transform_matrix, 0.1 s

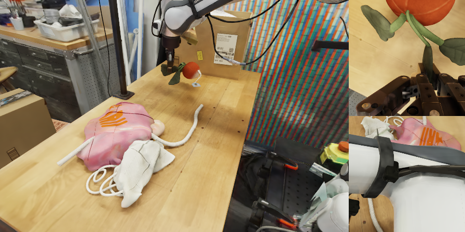R 730 -211 107, 11 -14 -98, -51 84 -18, 9. Camera 291 539 447, 39 -72 -57, -87 -50 4
matrix: -0.852 -0.513 0.106 0.730 -0.523 0.840 -0.144 -0.211 -0.015 -0.179 -0.984 0.107; gripper: 0.009

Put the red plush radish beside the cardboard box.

matrix: -0.693 -0.698 0.181 0.783 -0.721 0.669 -0.183 -0.241 0.007 -0.257 -0.966 0.082; gripper: 0.000
